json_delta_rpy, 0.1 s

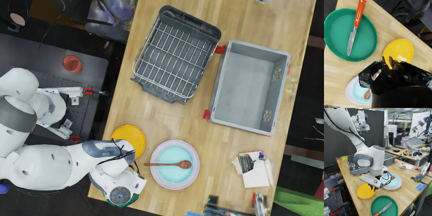R 412 -161 72, -11 13 -99, -47 87 17, 22. Camera 523 59 1207, -1 6 -100, 97 24 0

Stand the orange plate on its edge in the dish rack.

{"arm": {"position": {"x": 1.6, "y": 1.8, "z": -1.2}, "rotation": {"roll": 0.0, "pitch": -0.2, "yaw": 0.4}}}
